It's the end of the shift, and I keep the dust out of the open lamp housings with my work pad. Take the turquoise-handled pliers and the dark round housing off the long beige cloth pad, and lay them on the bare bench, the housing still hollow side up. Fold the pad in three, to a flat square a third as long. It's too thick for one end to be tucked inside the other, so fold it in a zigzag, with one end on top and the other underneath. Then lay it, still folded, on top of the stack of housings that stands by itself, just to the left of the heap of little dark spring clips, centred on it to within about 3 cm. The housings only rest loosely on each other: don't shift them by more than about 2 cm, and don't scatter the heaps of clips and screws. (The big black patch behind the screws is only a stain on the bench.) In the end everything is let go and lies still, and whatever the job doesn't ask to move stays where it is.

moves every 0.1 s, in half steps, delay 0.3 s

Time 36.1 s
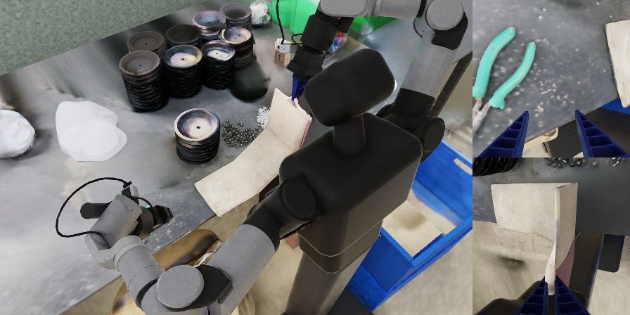C551 R544678452466591474573543554009e627613457 L450729378517582555585459534050e481656296

R485482489498500503492 L503500499505494496500
R483482486 L503500499504494498500
R479482484498500503492 L505498499504494498500
R479482484 L505498499505494496500
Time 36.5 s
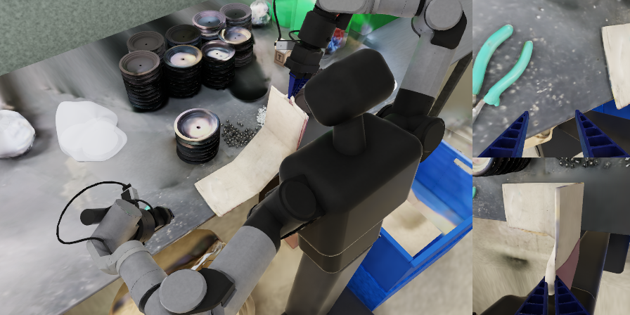C551 R541673449464589473571545554009e625612455 L451729378516579559582456536050e483657295

R479482484498500503492 L504498500505494496500
R480482482 L504500500505494496500
R481486485498498503492 L504500500505494496500
R481486485 L505500499503494495500
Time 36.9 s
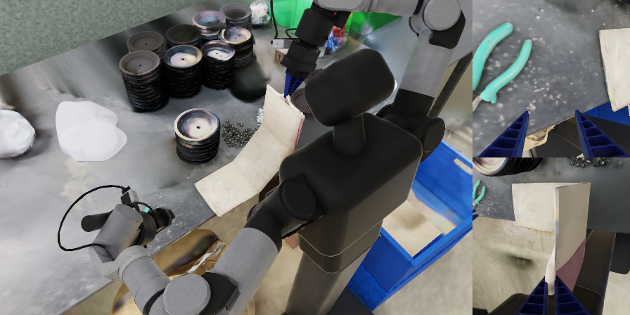C551 R537670447463588472570547553009e623611455 L451729378516578561580454538050e485658293

R479486484496500502492e484490488 L504500500505494496500
R479486481 L505500499505494496500
R481486485499500502492 L505500499505494496500
R479486484 L504498500504494498500
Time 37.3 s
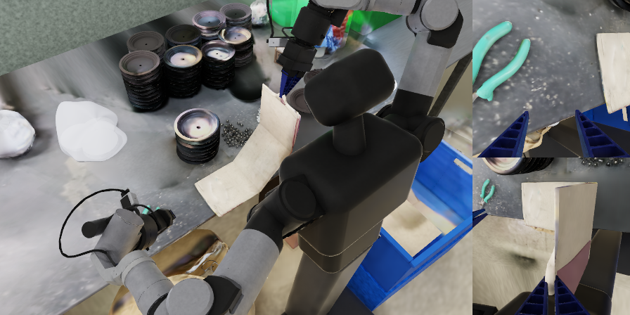C551 R533667443461587470569549553009e620610453 L452729378515575564577450540050e487659292

R479486484498498503492 L504500500502494497500
R481486485 L504500500503494495500
R479486484498500503492 L505500499505494496500
R479486481 L505500499505494496500
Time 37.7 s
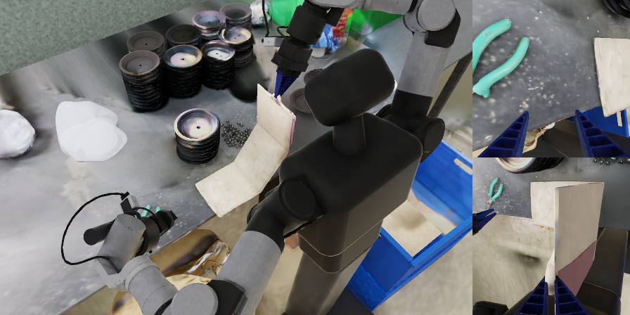C551 R529665440460586469568551553009e617608451 L453728377515574566575448541050e489660290

R480486482498500503492 L505498499505494496500
R479486481498498503492 L504500500505494496500
R480488482496498502492 L504500500504494498500
R482488483 L504500500504494498500
